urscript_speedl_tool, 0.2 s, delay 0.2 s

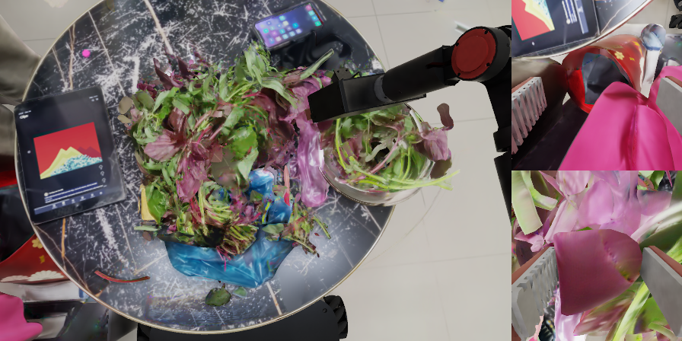R 154 555 267, -28 93 23, 93 20 30, 50. L -395 484 18, -1 95 31, 8 31 -95, 70. Camera 648, 5 96 27, 100 -5 0

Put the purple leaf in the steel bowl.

speedl(in_tool([0.002, 0.001, -0.002, -0.02, 0.01, 0.00]), a=5) # right
rq_move(80) # right
speedl(in_tool([0.000, 0.000, 0.000, 0.00, 0.00, 0.00]), a=5) # left
rq_move(0) # left
